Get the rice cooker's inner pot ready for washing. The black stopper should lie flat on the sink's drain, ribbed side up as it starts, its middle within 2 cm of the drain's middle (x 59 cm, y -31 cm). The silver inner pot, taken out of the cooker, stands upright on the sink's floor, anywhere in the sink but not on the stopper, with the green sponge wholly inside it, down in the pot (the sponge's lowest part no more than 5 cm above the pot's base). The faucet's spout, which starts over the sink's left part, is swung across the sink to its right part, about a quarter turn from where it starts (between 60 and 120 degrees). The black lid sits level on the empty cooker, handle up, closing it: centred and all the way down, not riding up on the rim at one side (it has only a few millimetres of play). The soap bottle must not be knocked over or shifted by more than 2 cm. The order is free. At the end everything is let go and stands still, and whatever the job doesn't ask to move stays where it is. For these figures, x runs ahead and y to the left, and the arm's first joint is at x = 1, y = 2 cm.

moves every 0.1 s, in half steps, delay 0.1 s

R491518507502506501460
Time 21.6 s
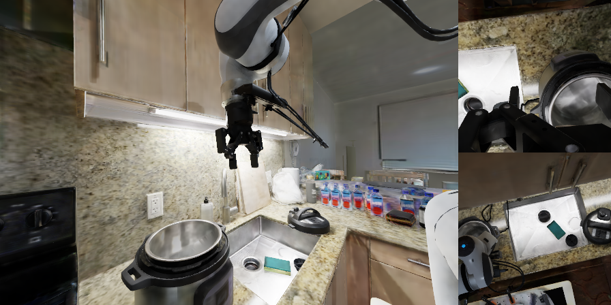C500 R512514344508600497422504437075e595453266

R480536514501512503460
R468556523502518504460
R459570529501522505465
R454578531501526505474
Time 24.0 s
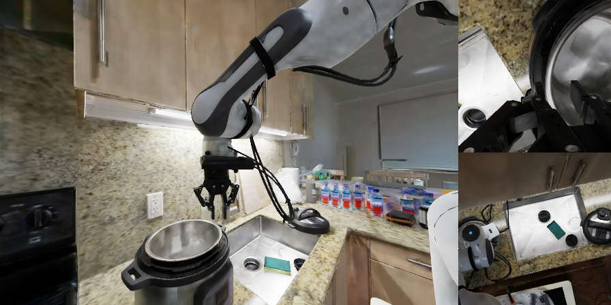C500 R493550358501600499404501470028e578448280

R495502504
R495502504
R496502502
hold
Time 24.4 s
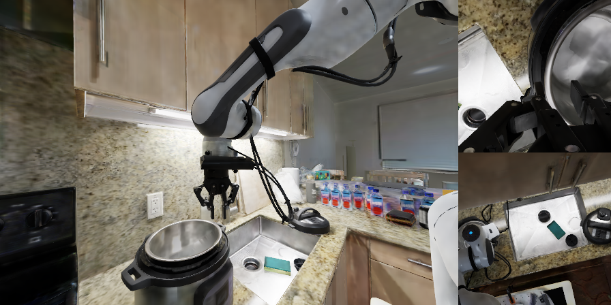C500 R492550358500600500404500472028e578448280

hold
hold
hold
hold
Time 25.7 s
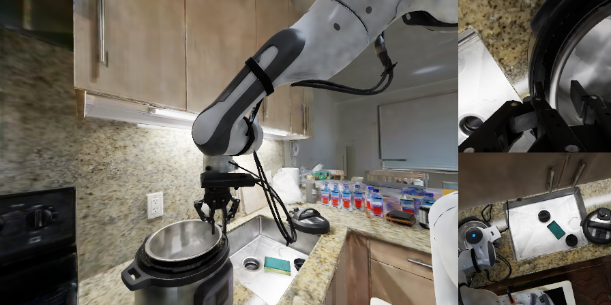C500 R493560357500600500404500473028e575448283

R499518497
R499518497
R499516497
R498514499
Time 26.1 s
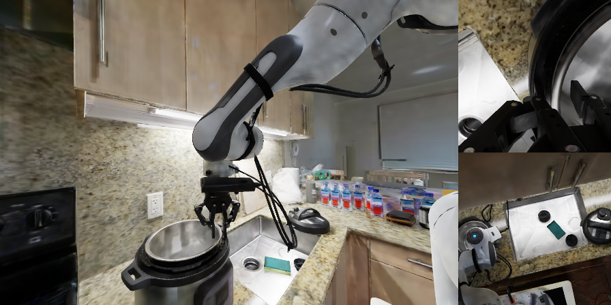C500 R493563357500600500404500473028e574448284

R498512499
R498508499
R499506497
R499506497
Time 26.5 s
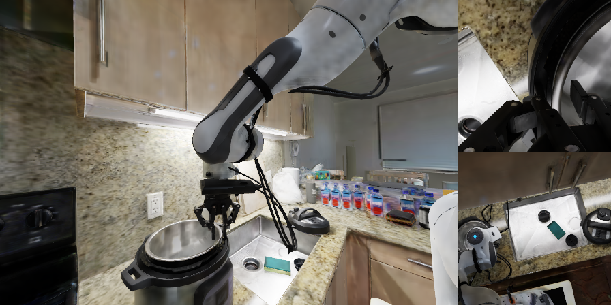C500 R493564357500600500404500473028e574448284

R499506497
R499506497
R499506497
R499506497
R499506497
R499506497
R499506497
R499506497
R499506497
R499506497
R499506497500500500471
R499506497500500500471
R499508497500500500474
R500508496498500499482
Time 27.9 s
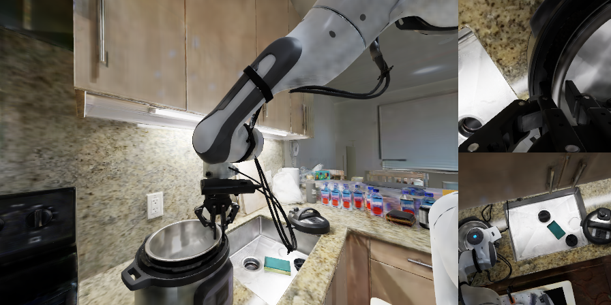C500 R493564358499600500404500473015e574448284

R497506493498498499488
R497506493498498499488
R497506493498498499488
R497506493
R497506493
R497506493
R497506493
R497492493
R497478493
R497464493
R497452493
R497438493499498502490
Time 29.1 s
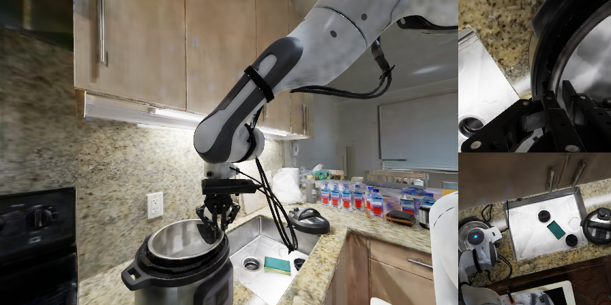C500 R493564358499600500404500473012e574448284

R497424493497498505490
R495402492494498518490
R494380494491498530490
R493356496490496540490
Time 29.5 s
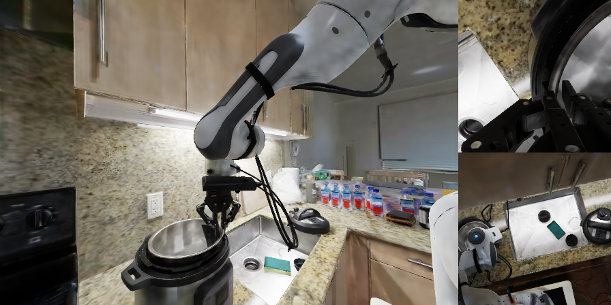C500 R493562357497600498403497474011e576448282

R493340496490494548490
R500336496492494549490
R506338494490494548490
R514334497493494535490
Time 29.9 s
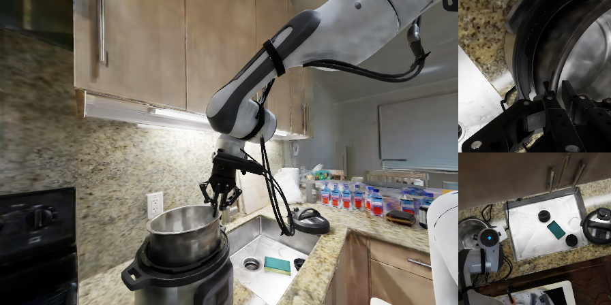C500 R491547358477597493406476476011e584449277

R519330500496492523490
R536350517499492513490
R552376534501492510490
R571412549501494505490
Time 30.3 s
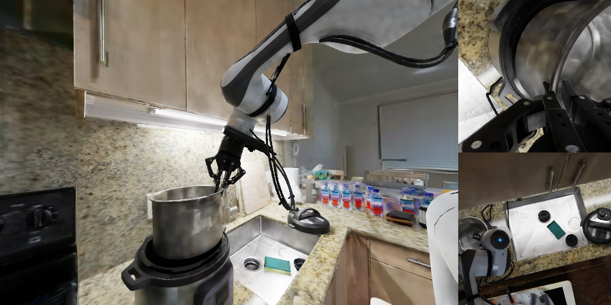C500 R492530359466594490409465477010e590450273

R582438561502494504490
R586450563502494501490
R586454563502492501490
R583454564502492501490
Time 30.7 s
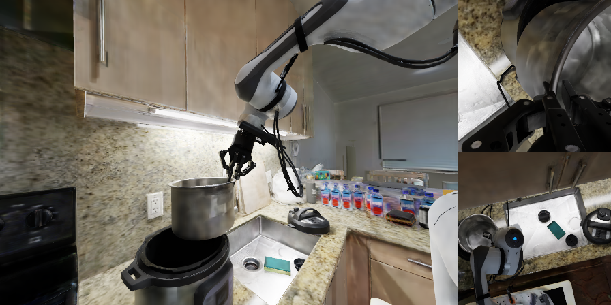C500 R503527367465593490410464478010e592451273

R580456564502492501490
R581456567502492501490
R581456567502492501490
R582456565502494501490
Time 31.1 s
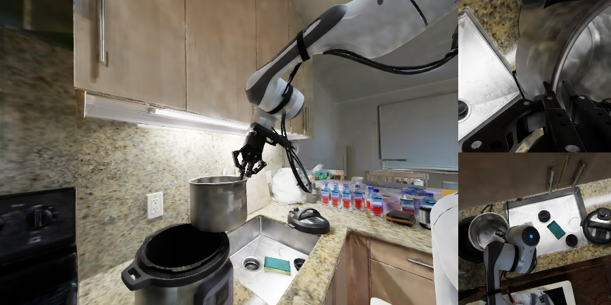C500 R513527376465593491410463477010e591450275

R584456566500494500490
R584456566500492500490
R584454566500492500490
R584456566502492501490
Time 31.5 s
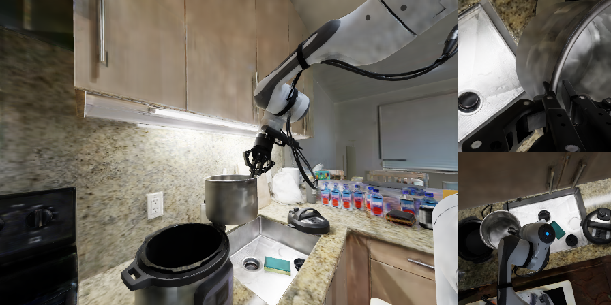C500 R524527385464593491410463477010e590449279

R584458566502492501490
R585464565500492500490
R584470562500492500490
R581484560500492500490
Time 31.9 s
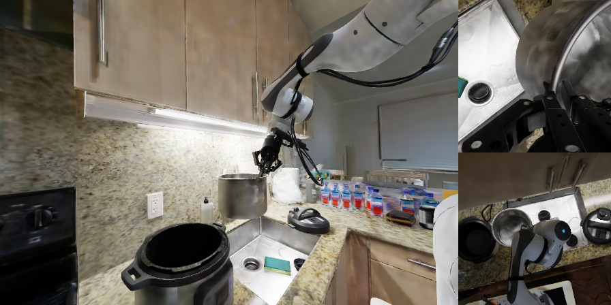C500 R534528395464593491410463477010e587449285

R577494558500492500490
R568510550500492500490
R558522544500494500490
R542534535501494503490
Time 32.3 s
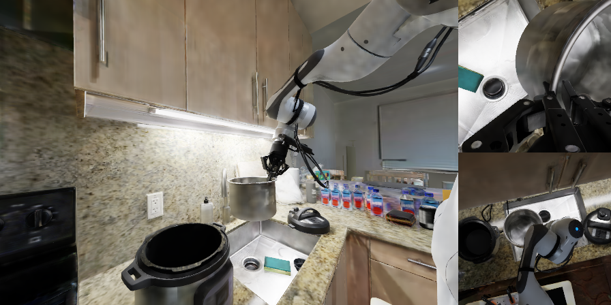C500 R545534402466593490409464477010e584449292

R530540532502494504490
R516546524503496507490
R510552515505496508490
R507556509505496508490
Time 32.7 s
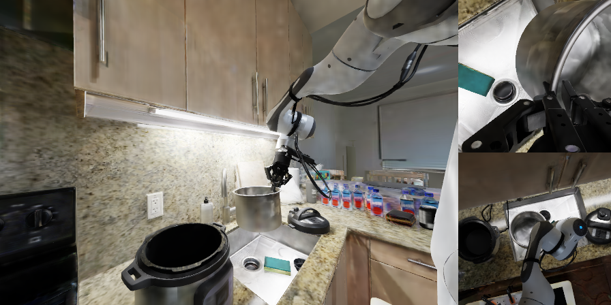C500 R549546406468594488409466477010e581449298

R504556505507496509490
R503554507507496509490
R501552505507496509490
R500552507505496508490
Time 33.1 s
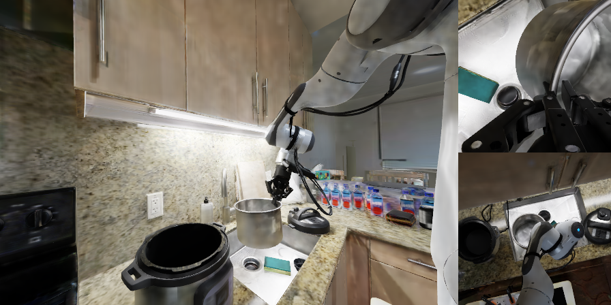C500 R550560406468594488409466476010e578450303

R499554509505496508490
R498554511505496508490
R497556512505496508490
R497556512505496508490
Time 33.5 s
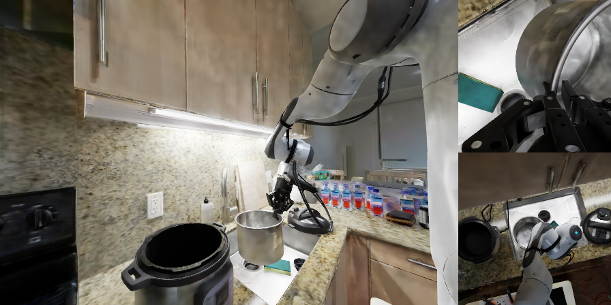C500 R550574405468594488409466477010e574451309

R495558513507496509490
R492558514507496509490
R490558517507496509490
R487554522505496508490
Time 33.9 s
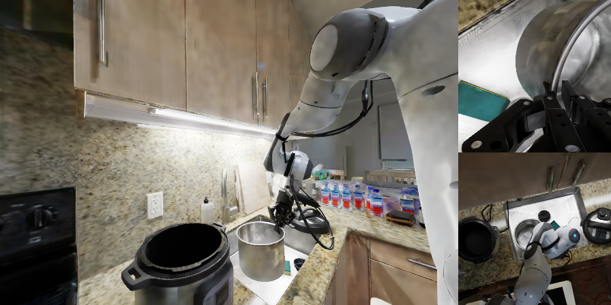C500 R551588404467594488409466477010e569454317

R485552528505496508490
R485550533505494508490
R486550538507494509490
R488552539507494509490
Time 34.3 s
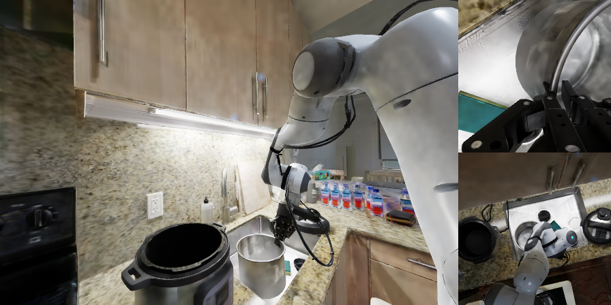C500 R551602404468594488409466477010e563459325

R489548538507496509490
R487530537507496509490
R487520537507496509490
R485508537508496510490
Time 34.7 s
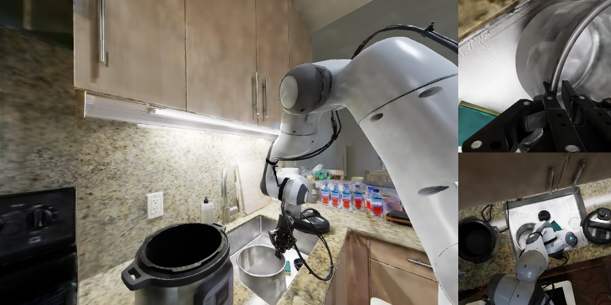C500 R551614404468594487409466477010e559465333

R484502539508496510490
R483490536508496510490
R486490536508496510490
R488492532507496509490
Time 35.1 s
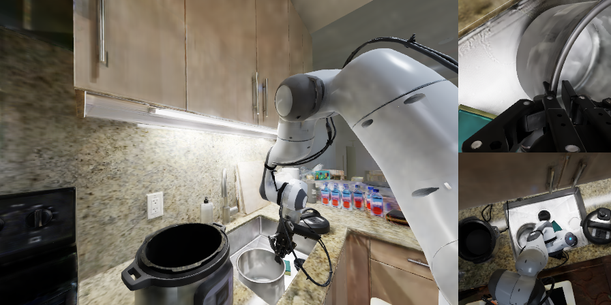C500 R551618404468594488409466477010e558468336

R489494531507496509490
R489494526506496506490
R489496522506496506490
R490496520506496506490
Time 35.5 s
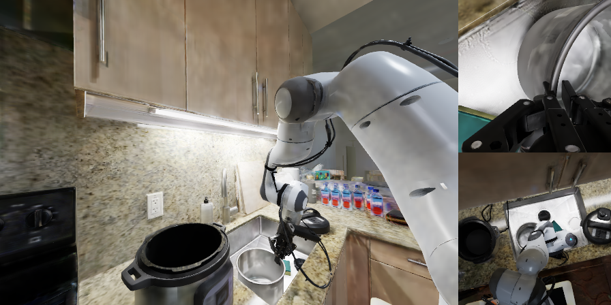C500 R551620405467593488409465477010e558469337

R492498516506496506490
R492498516507496504490
R492498516505496503490
R494498515505496503490
